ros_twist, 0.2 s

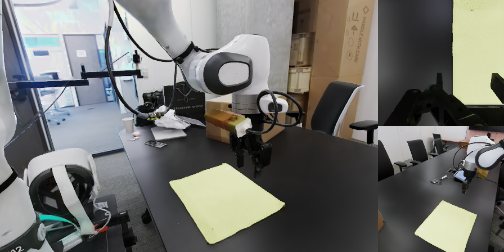R 554 -30 198, -1 -2 -100, -5 100 -2, 65. Camera 224 -429 495, 36 88 -30, 92 -40 -7

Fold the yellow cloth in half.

twist: {linear: {x: 0.018, y: 0.006, z: -0.093}, angular: {x: 0.02, y: 0.02, z: 0.01}}
gripper: {position: 0.056}
